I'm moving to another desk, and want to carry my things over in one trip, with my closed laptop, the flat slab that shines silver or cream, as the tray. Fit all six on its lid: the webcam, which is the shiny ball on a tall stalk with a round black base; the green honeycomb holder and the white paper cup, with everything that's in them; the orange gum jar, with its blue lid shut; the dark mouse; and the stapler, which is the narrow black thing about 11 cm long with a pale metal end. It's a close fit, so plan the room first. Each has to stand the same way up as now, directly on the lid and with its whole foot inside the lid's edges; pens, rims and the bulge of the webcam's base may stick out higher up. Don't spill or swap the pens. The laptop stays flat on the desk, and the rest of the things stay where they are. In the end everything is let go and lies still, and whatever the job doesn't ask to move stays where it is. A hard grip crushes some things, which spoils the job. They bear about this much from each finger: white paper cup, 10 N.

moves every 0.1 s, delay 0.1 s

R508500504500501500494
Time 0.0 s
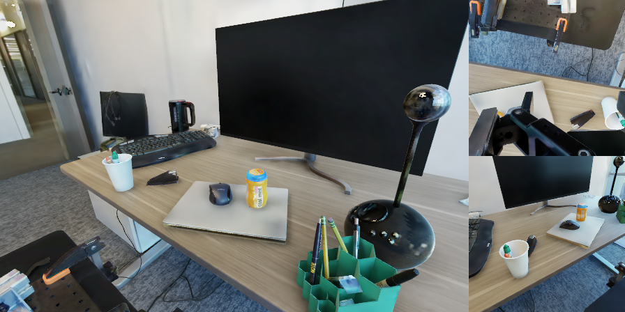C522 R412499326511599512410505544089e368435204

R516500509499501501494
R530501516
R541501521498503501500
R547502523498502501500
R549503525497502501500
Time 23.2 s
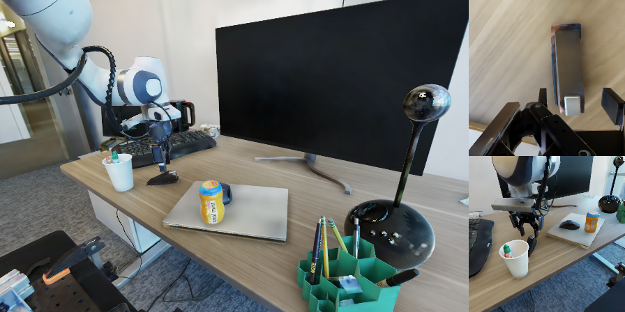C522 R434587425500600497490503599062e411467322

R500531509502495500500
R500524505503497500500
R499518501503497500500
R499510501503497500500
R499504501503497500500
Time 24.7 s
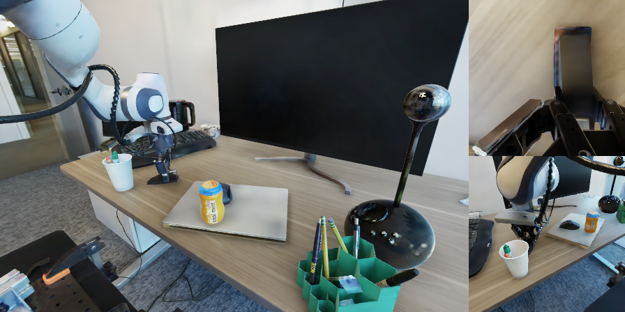C522 R434596427500600499487501599031e411472324

R500504495
R499504495
R499504495
R499504495
R499496492
R498489489
R498474488
R498459488
R499453494
R500453498
R500465496
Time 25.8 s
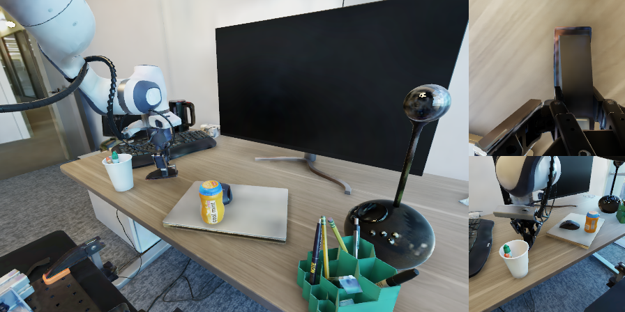C522 R434587427500600501487499599031e411468323

R500478493
R499488492
R499492491
R499493491
R500492492
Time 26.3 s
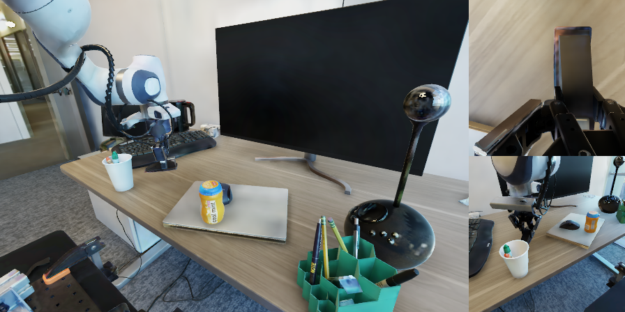C522 R434584427500600501487499599031e411465321

R500491494
R500492495
R500494497
R501498498
hold
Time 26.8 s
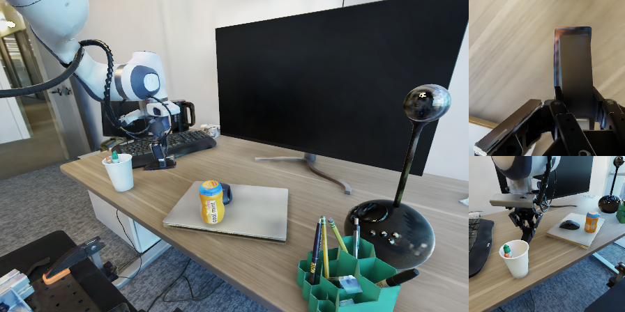C522 R434581426499600499487501599031e411463321

R501502500
R501502500
R501501501
R500501502
R500501502
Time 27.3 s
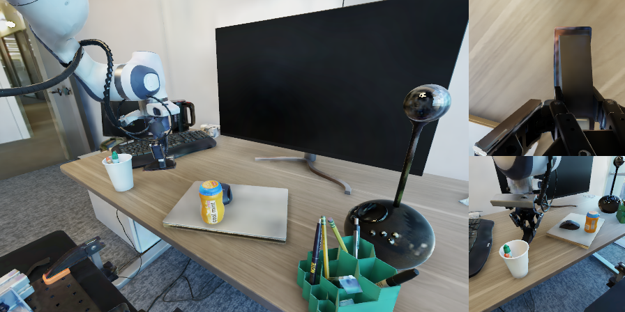C522 R434582425500600499486501599031e412463320

R500501502
R501501502
R501501502
R501501502
R501501502
R501501502
R501501502
R500501502
R500501502
R503501500501497500490
R506501498501494500490
R512501492500487500490
R516501487500481501490
R520501483500477501490
R521499480500474501490
R521497477500473501490
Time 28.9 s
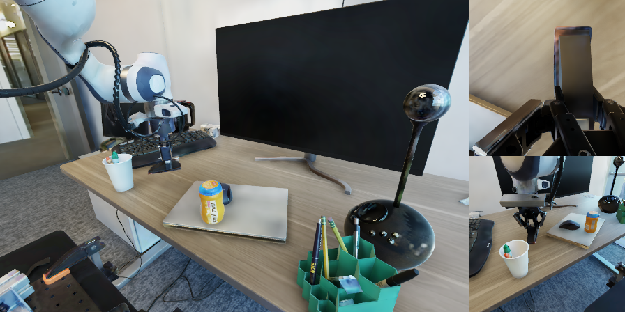C522 R441583423500600499466501594031e415462319

R520495476500473501490
R519494475500473501490
R519494475500472500490
R519495475500472500490
R519495475500472500490
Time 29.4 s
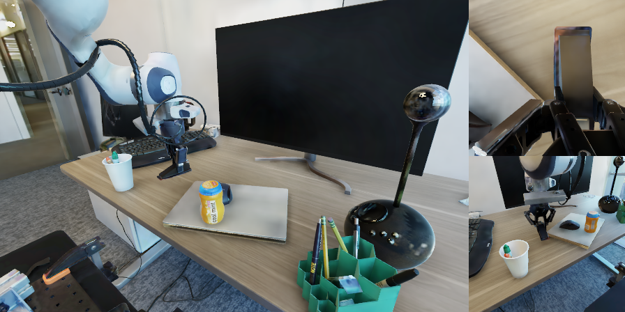C522 R449583417500600499439501579031e421460316

R519495475500472501490
R520495475500472501490
R520495476500473500490
R520495476500473500490
R519496477500473500490
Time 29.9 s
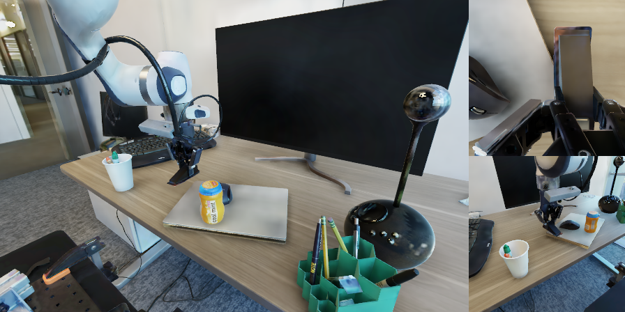C522 R458583409500600499414501552031e427457311

R519496477500473500490
R517496479501476500490
R515496482501480500490
R509503489501487500490
R505509496500492500490
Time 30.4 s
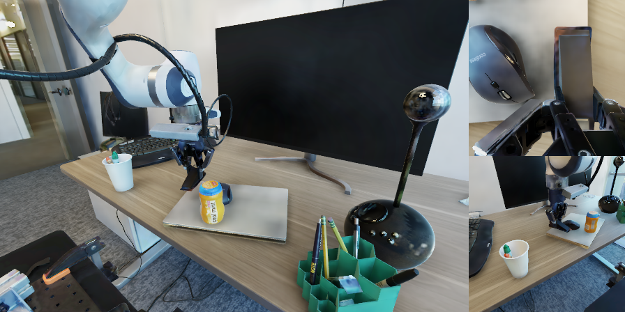C522 R465583403501600499404501527031e431456308

R502512500500496500490
R501513503
R502514502
R502514502
R502513501
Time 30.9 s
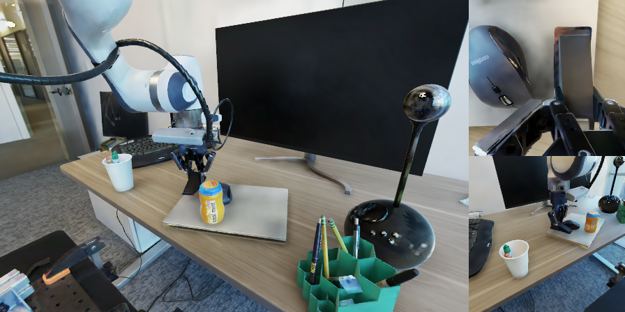C522 R465587402500600499403500524031e432457308

R502513500
R502512499
R502511498
R503509498
R503506498
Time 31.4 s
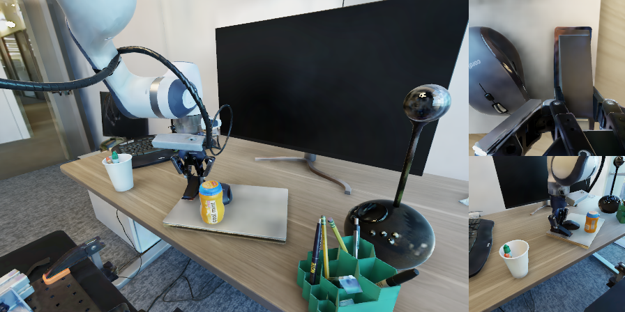C522 R464590402500600499403500524031e433458309

R504504499
R504503499
R504503499
R504503499
R504503499
R503502499
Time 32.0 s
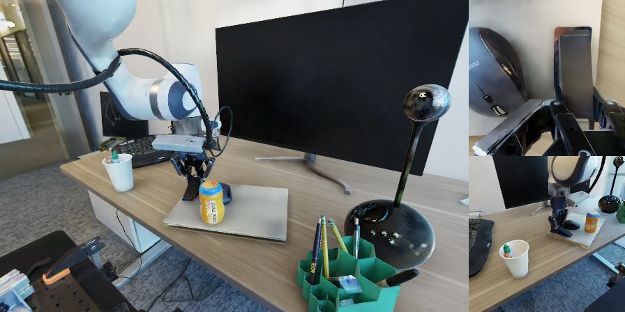C522 R464591402500600499403500524031e433458309

R502502499
R500501500
hold
hold
hold
hold
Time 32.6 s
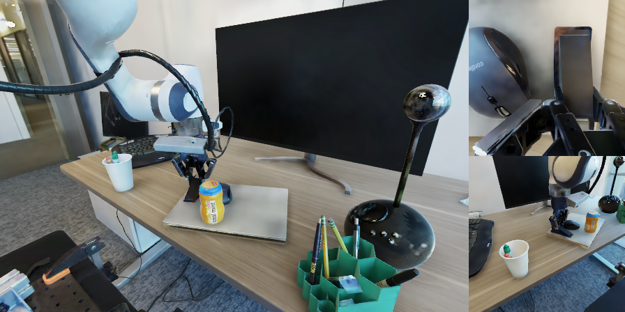C522 R465591402501600499403501523031e433459309

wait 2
R499503500
R499506500
R499506500
R499506500500500501515
R499506500500500501515
R499506500500500501515
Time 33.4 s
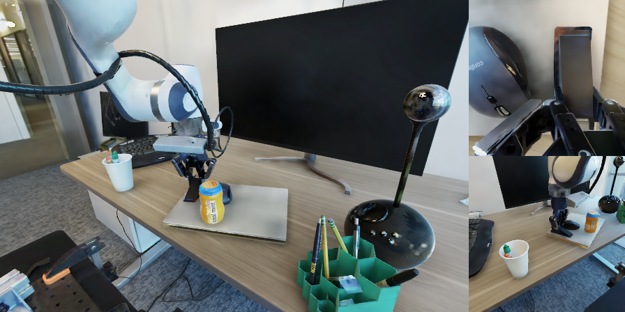C522 R465591402501600499403501523038e433459309

R499506500500500501508
R500504500
R500503501
R501501501
hold
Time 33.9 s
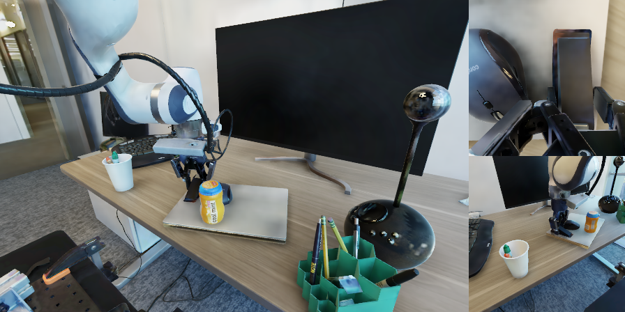C522 R465593401500600499403501523046e433459310

hold
hold
hold
hold
hold
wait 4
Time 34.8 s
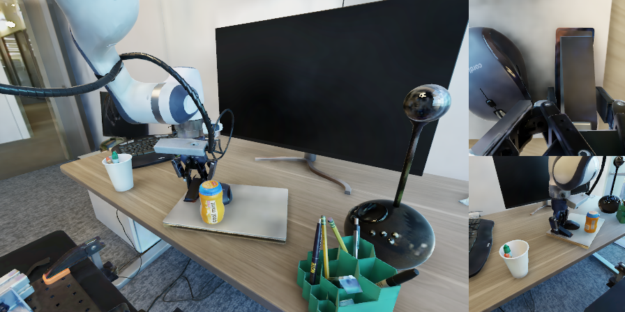C522 R465593401500600499403501523046e433459310

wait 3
R497491498
R496482495
R499464492500498500500
R503447488499497500500
R517452481498490500540
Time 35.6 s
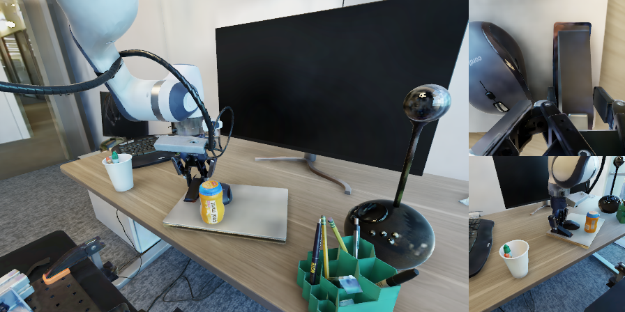C522 R466588403500600501402500522046e433458308

R526465475498485500540
R527481473498485500540
R525493472497486500532
R519498474497487500523
R514498477497488500514
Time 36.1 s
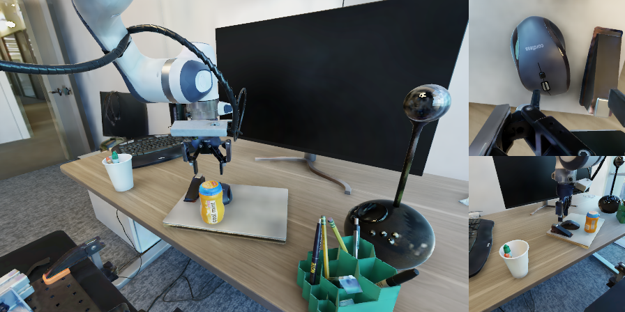C522 R477580399500600502400500507079e436454304

R511497481497489500506
R509497482497491500500
R505497485497493499500
R504497486498494499500
R504497487498494499500
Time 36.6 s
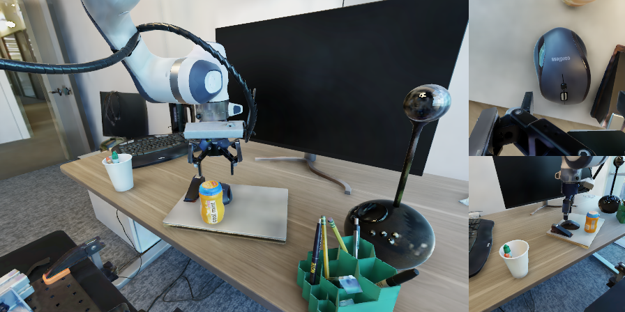C522 R482580395499600502400500495089e439454301

R505498487497494499500
R506498486497495499500
R506498486497495499500
R504498488497496498500
R502498490497497498500
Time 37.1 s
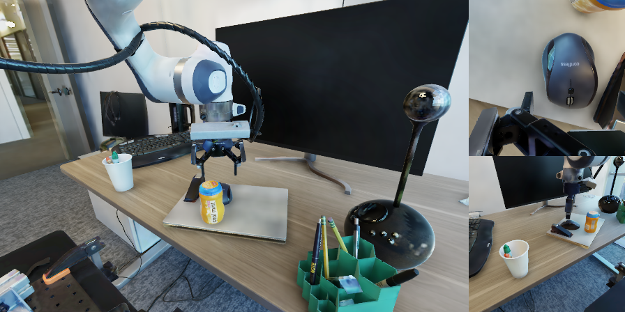C522 R484580394499600502401499490089e440454301

R500498491497498498500
R499498491497498498500
R499498491497499498500
R500498491497499498500
R499498492
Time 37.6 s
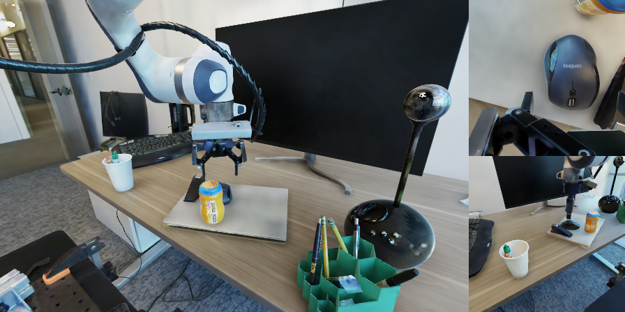C522 R485580393500600501401500488089e440454300

R499497493
R499497495
R499496496
R499496497
R499497498
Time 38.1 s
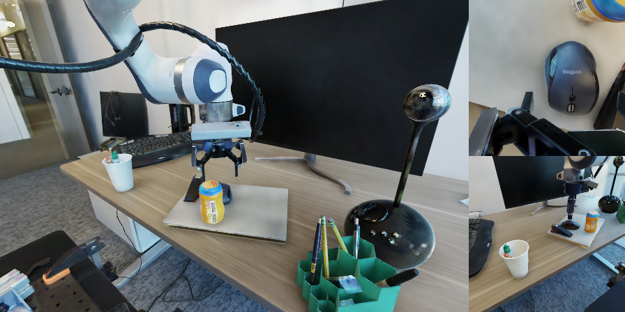C522 R485580391501600499401501488089e440453300

R499498499
hold
hold
hold
hold
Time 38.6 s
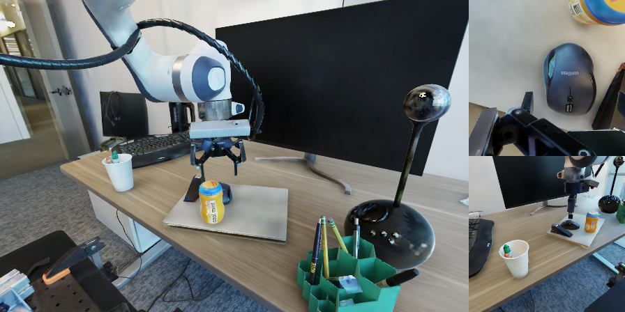C522 R484579391501600499401501488089e440453300

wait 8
R502508503
R504516506
R504527506
R505537507
R507539509
R508537510
R507530507
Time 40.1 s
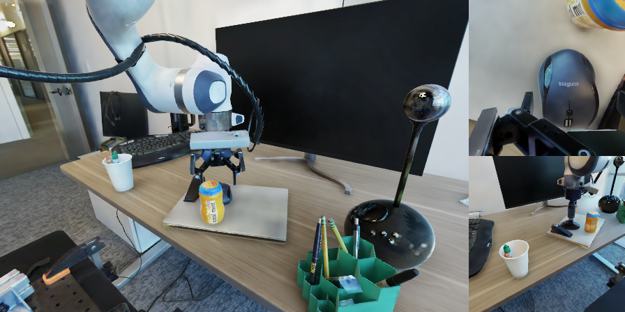C522 R483588390499600498401499488089e441456301

R504524504
R504515504
R505509505
R505506505
R505505505
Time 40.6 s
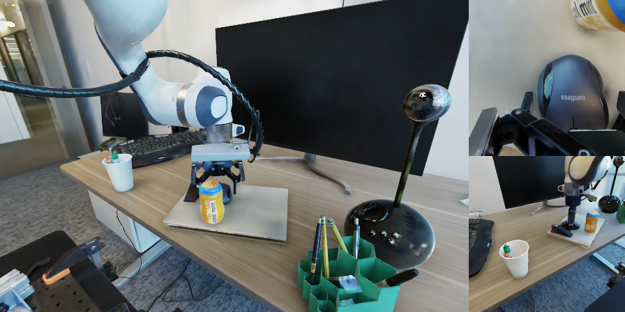C522 R483593390499600498401498488089e443460303

R505505505502500498460
R505505505502500498460
R504505504501500498460
R502504503500499499460
R501503502500500499460
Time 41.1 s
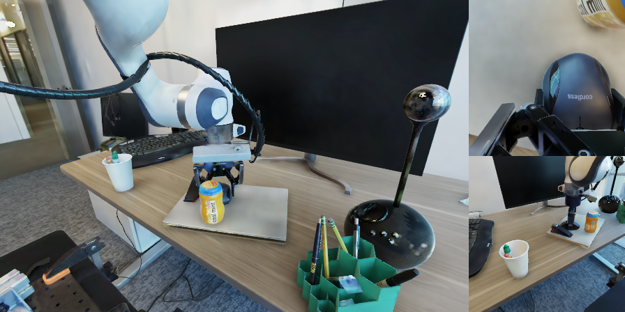C522 R484593390500600499401500488068e443460303

R501503502500500499460
R501503501500500500460
R501503501
R501503501
R501503501
R501503501
R499496499
R497488496
R497473495
R496458494
R498452497
R498450499
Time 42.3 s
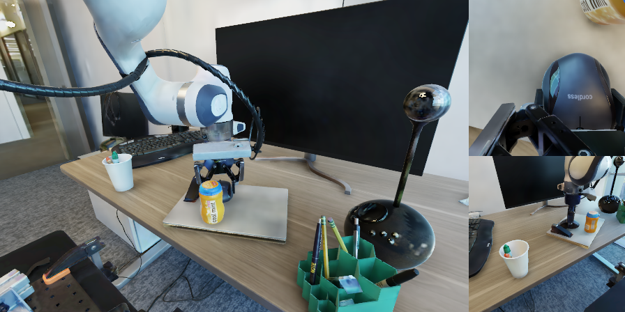C522 R486589392502600501401502488068e442459303

R494461495
R491472494498500503490
R490481492498500503490
R489486492498500503490
R489486492498500503490
